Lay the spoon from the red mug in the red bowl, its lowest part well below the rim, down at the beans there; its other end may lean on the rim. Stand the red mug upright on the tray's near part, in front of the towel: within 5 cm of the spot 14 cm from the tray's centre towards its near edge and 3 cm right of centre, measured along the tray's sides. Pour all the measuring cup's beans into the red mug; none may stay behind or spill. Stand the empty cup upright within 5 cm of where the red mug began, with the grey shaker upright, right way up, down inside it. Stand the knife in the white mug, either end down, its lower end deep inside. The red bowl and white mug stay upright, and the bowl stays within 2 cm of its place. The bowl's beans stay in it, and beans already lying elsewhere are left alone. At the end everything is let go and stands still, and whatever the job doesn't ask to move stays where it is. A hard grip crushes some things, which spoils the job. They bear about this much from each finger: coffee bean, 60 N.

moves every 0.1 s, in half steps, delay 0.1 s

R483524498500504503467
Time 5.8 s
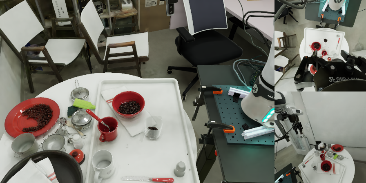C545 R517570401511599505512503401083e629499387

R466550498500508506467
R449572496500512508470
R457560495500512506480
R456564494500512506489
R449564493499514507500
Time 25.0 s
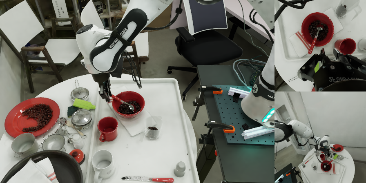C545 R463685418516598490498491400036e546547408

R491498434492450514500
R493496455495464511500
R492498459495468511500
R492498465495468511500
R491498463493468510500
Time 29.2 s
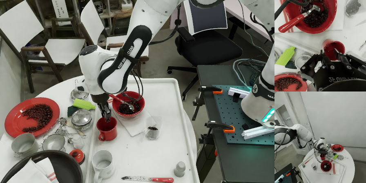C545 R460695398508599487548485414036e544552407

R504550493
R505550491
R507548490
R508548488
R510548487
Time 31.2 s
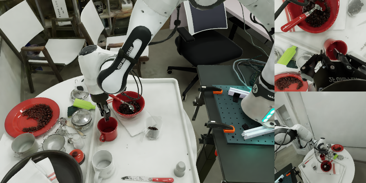C545 R459695399507599488549486414036e544553407

hold
hold
hold
hold
hold
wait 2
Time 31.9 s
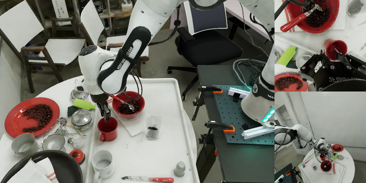C545 R460696399508599488549486414036e543553407

hold
R499508501
R496514502
R493520502
R493518502
R494518500
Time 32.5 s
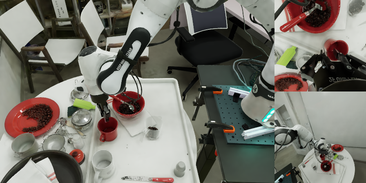C545 R459697400508599488549486414036e543554407

R497518500
R499520499
R499520499
R497514497
R496510499
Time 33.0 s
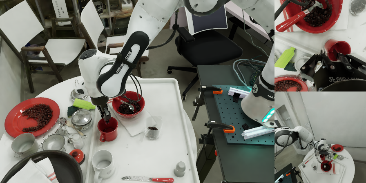C545 R459700399508599488549485414036e542556407

R496504499
R496502502
hold
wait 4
R499502499500500503464
R499502499500500503464
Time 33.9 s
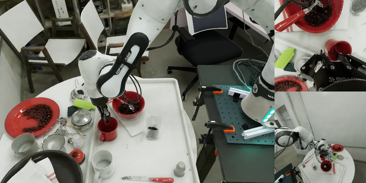C545 R459701399508599488549485414034e542557407

R499500499500500503467
R500500500501500501477
R503500500500500500487
R503500500500500500493
R503500500500500500493
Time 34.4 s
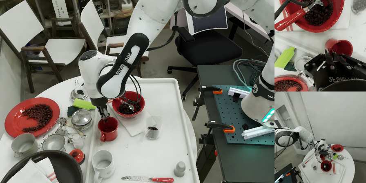C545 R458701399507599488549486414007e542557407

R503500500500500500493
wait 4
R503452500
R504404498
R506358500
R510324498
R520354497
R544356500497496494493
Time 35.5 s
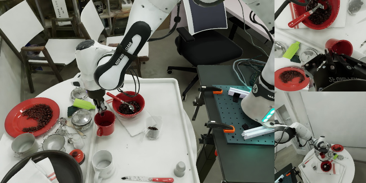C545 R456687400505599489550488414007e545548406

R564362503497488494493
R599374509497474494493
R625380517497462494493
R609410513498470493493
R611434514498470493493
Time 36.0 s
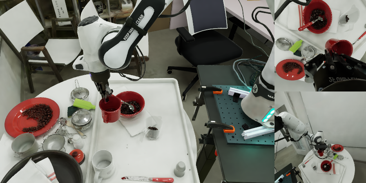C545 R465667402506599490560488421007e555531406

R608454511498466496493
R604466510498466496493
R605472514500464497493
R604472518500462500493
R597474517501462501493
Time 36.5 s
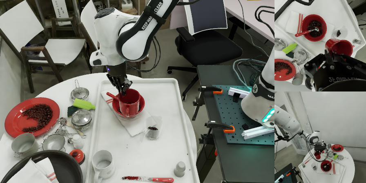C545 R482662404511599490575485435007e565521407

R598476521501462501493
R601476521501460501493
R594478520503462503493
R593488522503462503493
R593498522503462503493
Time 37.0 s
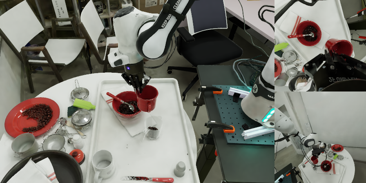C545 R499663408514599492588484454007e573514407

R591506520503462503493
R583524520503466503493
R573538519503468503493
R567550519503470503493
R547540517501478501493
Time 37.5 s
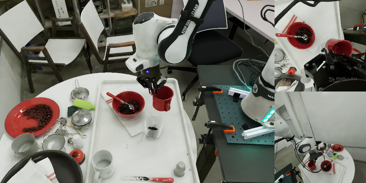C545 R515668410514599496596485474007e577512407

R536552515500482500493
R527564515500482500493
R524576515501482501493
R519568512500486500493
R510566507500492500493
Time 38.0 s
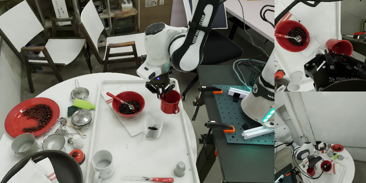C545 R524679413514599498598486486007e574515410

R499558504
R492550506
R487544507503498500493
R485538507
R483534509
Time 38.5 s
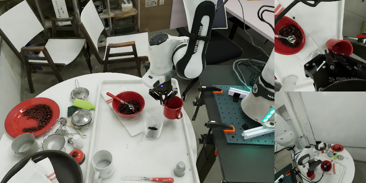C545 R528688412514599497598485490007e567522413

R483530509
R483528509
R485526510
R486524509
R486520509
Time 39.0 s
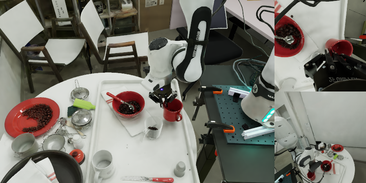C545 R528693412515599497598485491007e564525414

R485514507
R483510509
R483506509
R483504509
R487504507
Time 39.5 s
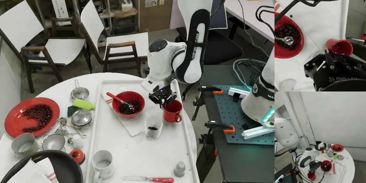C545 R527694413514599498598485490007e562527414

R492504506
R497502503
hold
hold
hold
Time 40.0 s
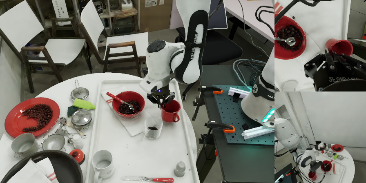C545 R526695414514599498598486490007e561528414

hold
hold
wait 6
R500506500501498501493
R500512500
R500518500
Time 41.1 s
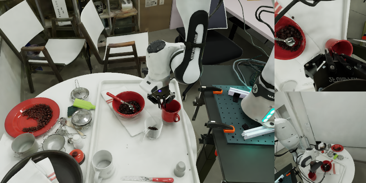C545 R526695414515599499598485490007e561528414

R497518497
R494524497
R494526497
R494530497
R494530497
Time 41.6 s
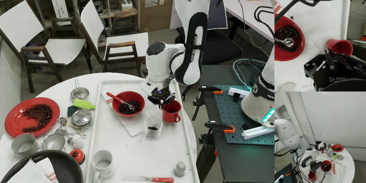C545 R527697414516599500598484491007e560529413

R493526496
R491520497
R491514497
R491512497
R493510496
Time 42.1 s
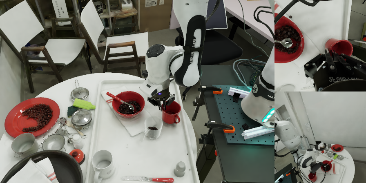C545 R527699414516599500598484491007e558531413

R493510496
R496510496
R497508497
R499504499
hold
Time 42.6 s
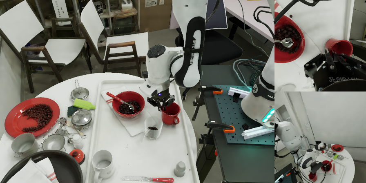C545 R526700414514599499599486490007e557532414

hold
hold
R500498500500498500529
R500498500500498500529
R500498500500498500528
